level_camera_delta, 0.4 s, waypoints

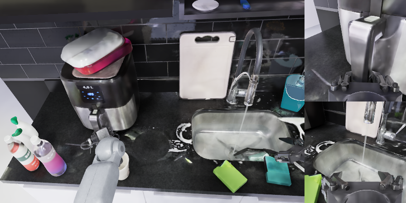R 409 777 480, -42 56 71, 86 0 51, 89. L -321 839 634, -43 52 74, 87 1 50, 46. Camera 899, -6 72 69, 100 8 0

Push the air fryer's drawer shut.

L510489510502501499499
